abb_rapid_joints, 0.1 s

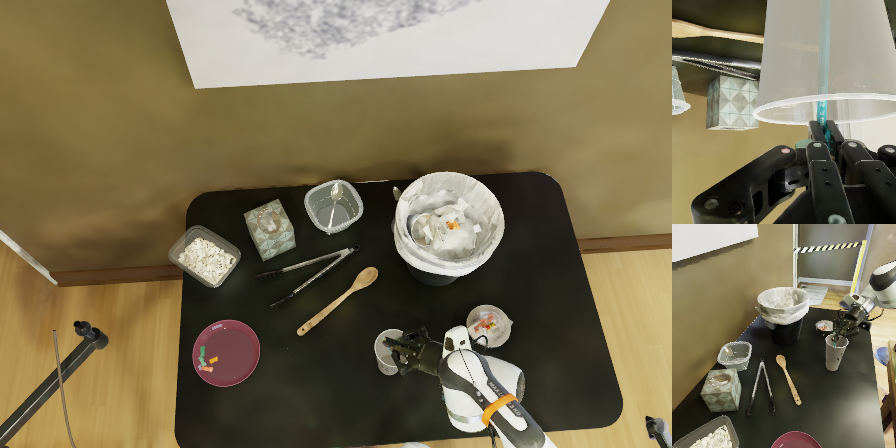R joints -129 57 76 -163 2 154 -111, 375 -31 190, 43 75 -50, -86 51 2, 7. Camera -23 97 1602, 46 0 -89, 0 -100 0
MoveAbsJ [-129.1,56.9,75.7,-162.9,1.9,154.4,-110.8], vmax, fine, tool0;
g_MoveTo 6.7;

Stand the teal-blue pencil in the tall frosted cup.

MoveAbsJ [-126.7,57.9,72.4,-162.3,1.1,156.0,-113.0], vmax, fine, tool0;
g_MoveTo 0.4;
